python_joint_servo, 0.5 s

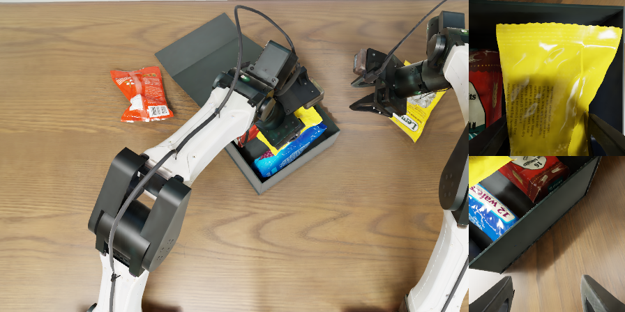R joints -8 129 104 -64 -45 -88, 450 -196 108, 11 70 -71, 99 -16 -1, 47. L joints -34 122 96 -43 16 19, 387 -56 99, 14 -41 -90, -82 -56 13, 49. Camera 37 30 917, 33 2 -94, 0 -100 -2
right.servo_j([-0.141, 2.252, 1.807, -1.112, -0.791, -1.539])
right.gripper.move(0.047)
left.servo_j([-0.585, 2.126, 1.673, -0.755, 0.284, 0.334])
left.gripper.move(0.049)

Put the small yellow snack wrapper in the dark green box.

right.gripper.move(0.045)
left.servo_j([-0.583, 2.190, 1.646, -0.724, 0.267, 0.328])
left.gripper.move(0.046)
